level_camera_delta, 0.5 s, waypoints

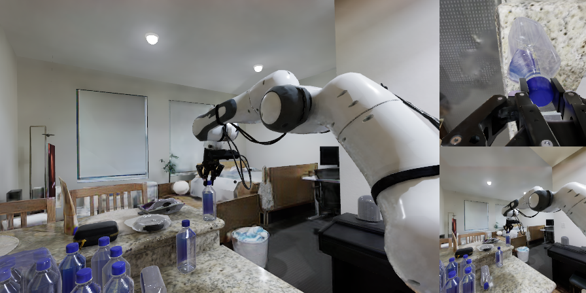R -55 158 987, -15 96 23, -84 0 -54, 30. Camera 444, 0 -1 100, 100 2 0

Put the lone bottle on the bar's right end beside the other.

R497500498500500500533
